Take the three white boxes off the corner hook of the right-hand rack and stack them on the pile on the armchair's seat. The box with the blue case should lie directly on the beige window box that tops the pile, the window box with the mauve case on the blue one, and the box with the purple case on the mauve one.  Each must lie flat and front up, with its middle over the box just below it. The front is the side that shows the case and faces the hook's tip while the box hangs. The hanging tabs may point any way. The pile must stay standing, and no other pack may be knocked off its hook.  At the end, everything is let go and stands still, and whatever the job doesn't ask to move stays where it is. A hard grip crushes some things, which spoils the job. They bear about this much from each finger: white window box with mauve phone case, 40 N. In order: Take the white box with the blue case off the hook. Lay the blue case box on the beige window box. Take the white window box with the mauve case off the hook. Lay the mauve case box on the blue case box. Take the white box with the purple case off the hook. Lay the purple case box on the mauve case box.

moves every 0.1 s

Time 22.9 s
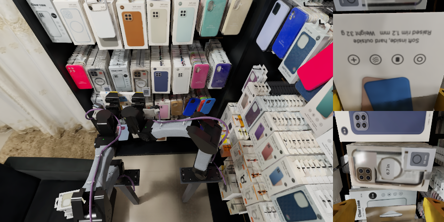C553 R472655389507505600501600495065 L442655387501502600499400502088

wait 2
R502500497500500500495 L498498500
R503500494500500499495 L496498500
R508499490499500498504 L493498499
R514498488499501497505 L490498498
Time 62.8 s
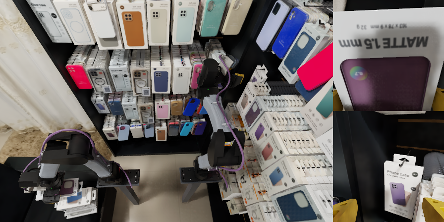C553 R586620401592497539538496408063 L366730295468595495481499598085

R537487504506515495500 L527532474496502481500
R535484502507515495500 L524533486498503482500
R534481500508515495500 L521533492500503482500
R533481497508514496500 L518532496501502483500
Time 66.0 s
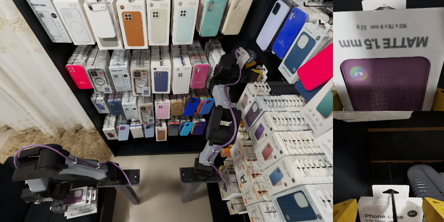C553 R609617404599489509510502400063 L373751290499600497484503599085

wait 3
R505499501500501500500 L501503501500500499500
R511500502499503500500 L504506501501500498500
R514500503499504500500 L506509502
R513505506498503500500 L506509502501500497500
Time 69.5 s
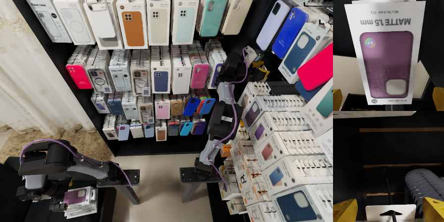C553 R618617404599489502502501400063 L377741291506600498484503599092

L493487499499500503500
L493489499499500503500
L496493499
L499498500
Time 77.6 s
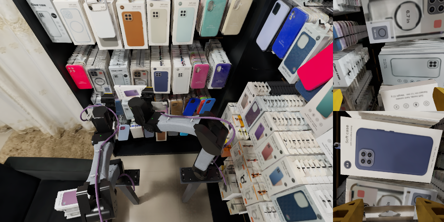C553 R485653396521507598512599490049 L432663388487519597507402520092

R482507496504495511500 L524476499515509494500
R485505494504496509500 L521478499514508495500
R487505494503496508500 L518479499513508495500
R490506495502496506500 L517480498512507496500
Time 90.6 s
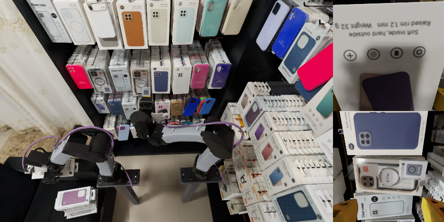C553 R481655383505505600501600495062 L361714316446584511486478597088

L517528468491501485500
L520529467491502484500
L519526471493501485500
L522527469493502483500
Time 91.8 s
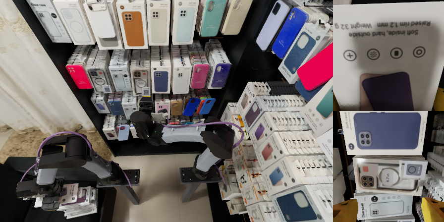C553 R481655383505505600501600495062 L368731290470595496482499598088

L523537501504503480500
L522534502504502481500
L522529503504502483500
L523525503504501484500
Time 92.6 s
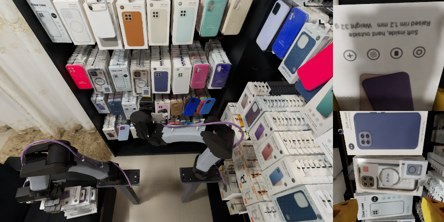C553 R481655383505505600501600495062 L367743289483599499484499599088

L525519504504501486500
L526519504504500486500
L526518504504500486500
L527515505504500487500
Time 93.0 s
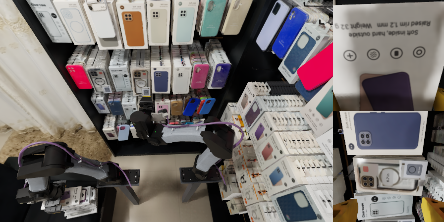C553 R481655383505505600501600495062 L367745289485599499484498599088

L526512504504500488500
L526511504504500488500
L526511504504500488500
L526511505504501488500
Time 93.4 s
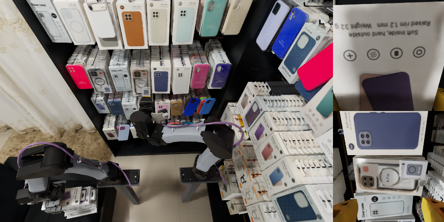C553 R481655383505505600501600495062 L368746289487599500484498599088

L525510506503501489500
L520507506503501491500
L515504505502500493500
L510502503502500495500
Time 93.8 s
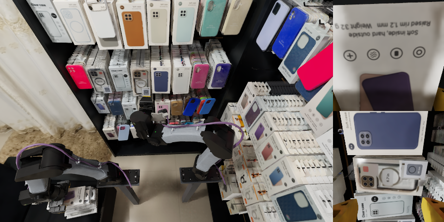C553 R481655383505505600501600495062 L372748290494600502484498599088

L506501502
L502500501
hold
hold
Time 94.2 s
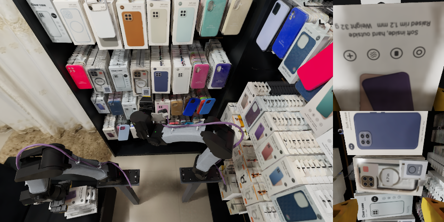C553 R481655383505505600501600495062 L374748290497600502484497599088

L498500499
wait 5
L502503501
L504506502500500498500
L506509503501500497500
L508510503501500496500
L506509503
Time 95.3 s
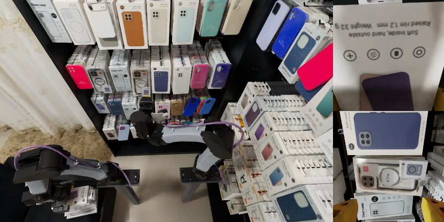C553 R481655383505505600501600495062 L376751290500600503484497599088

L505507502500500498500
L503505502
L502503502
L502503502500500499514
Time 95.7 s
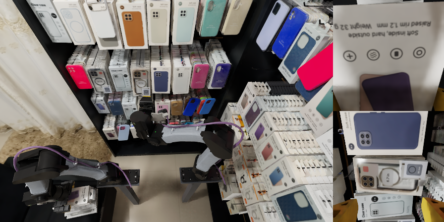C553 R481655383505505600501600495062 L376751291501600504484497599088

L502503502500500499505
L502502502
L501501502
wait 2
L500498500500499501500
L500495500
L499488500499499503500
L498482500499500504500
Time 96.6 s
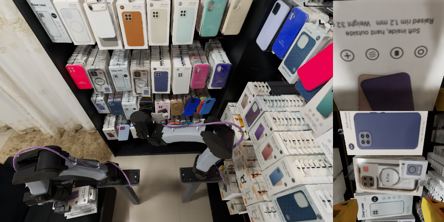C553 R481655383505505600501600495062 L377752291502600504484497599092

L498471500499499504500
L497463499499499503500
L500459500
L503459501501499499500
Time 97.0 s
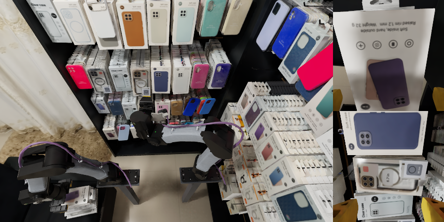C553 R481655383505505600501600495062 L376743290499600503484497599092

L503464501501499498500
L502468501
L503477502
L503483502
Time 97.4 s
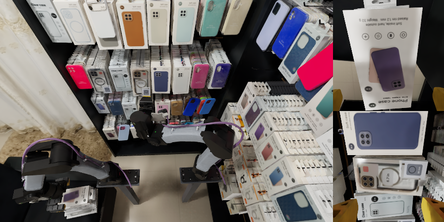C553 R481655383505505600501600495062 L376737290501600503484497599092

L501487501
L498488500
L497488499
L496488499
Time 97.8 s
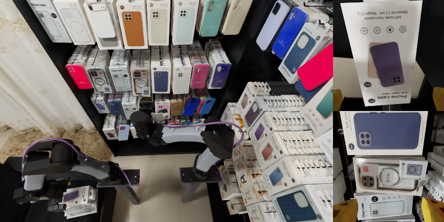C553 R481655383505505600501600495062 L377736291502600504484497599092

L496489499
L497493500
L499498500
hold
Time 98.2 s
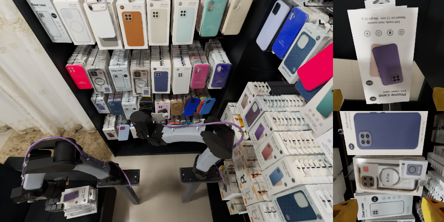C553 R481655383505505600501600495062 L376734291500600503484497599092

hold
hold
hold
hold
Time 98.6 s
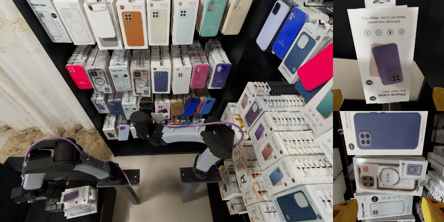C553 R481655383505505600501600495062 L376734291500600503483497599092

hold
hold
hold
hold
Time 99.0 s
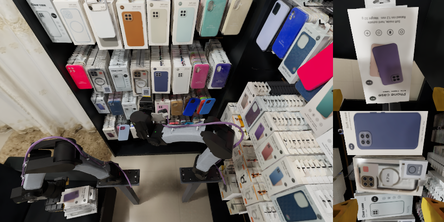C553 R481655383505505600501600495062 L376734291500600503483497599092

hold
hold
hold
hold
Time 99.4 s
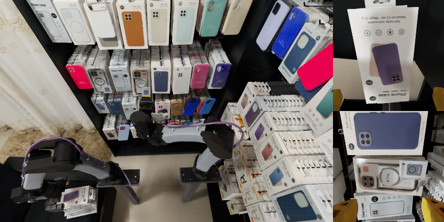C553 R481655383505505600501600495062 L376734291500600503483497599092

done
